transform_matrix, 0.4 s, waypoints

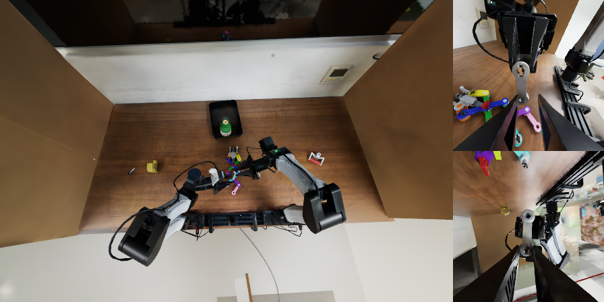R 205 -24 182, -24 91 -33, -97 -20 15, 21. L 181 10 141, 17 -96 -22, -96 -21 20, 30. Camera 28 26 910, 37 0 -93, -4 -100 -1
right matrix: -0.074 -0.969 -0.237 0.205 -0.355 -0.197 0.914 -0.024 -0.932 0.152 -0.329 0.182; gripper: 0.021
left matrix: 0.234 -0.958 0.168 0.181 -0.175 -0.212 -0.962 0.010 0.956 0.195 -0.217 0.141; gripper: 0.030

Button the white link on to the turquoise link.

right matrix: -0.083 -0.967 -0.242 0.205 -0.347 -0.200 0.916 -0.023 -0.934 0.160 -0.319 0.183; gripper: 0.000
left matrix: 0.209 -0.960 0.186 0.192 -0.160 -0.221 -0.962 0.005 0.965 0.171 -0.199 0.152
